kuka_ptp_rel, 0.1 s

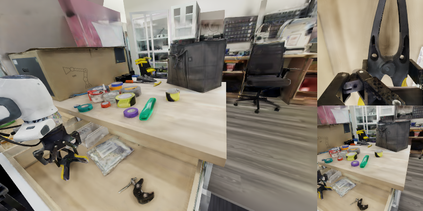R joints -2 21 -6 -152 19 173 70, 387 -88 -104, -2 0 -100, 99 -14 -2, 64. Camera 269 -600 281, 79 42 -44, 43 -90 -7

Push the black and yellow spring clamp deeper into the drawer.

PTP_REL {A1 0.03, A2 0.86, A3 -0.03, A4 0.46, A5 -0.26, A6 0.23, A7 0.37}
GRIP(24.3)
